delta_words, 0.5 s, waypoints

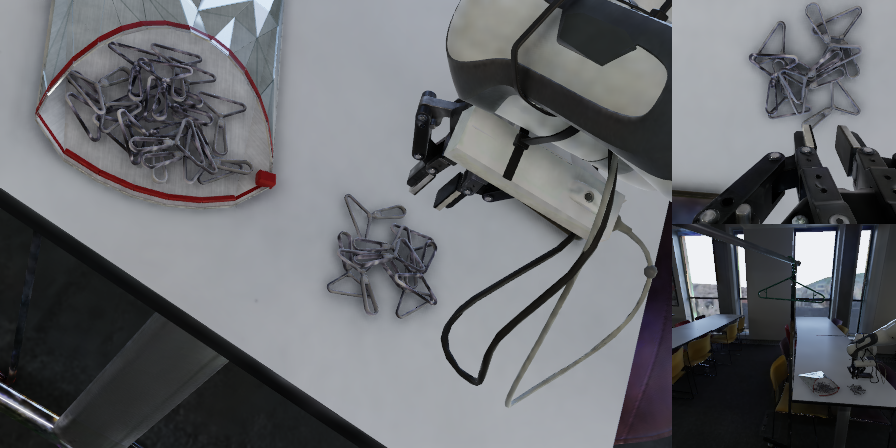R 428 618 463, 2 100 1, -95 2 30, 23. Camera 696, 41 76 50, 88 -47 0

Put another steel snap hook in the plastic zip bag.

R right 47 down 4 near 4 cw 3 tipleft 1 close 1
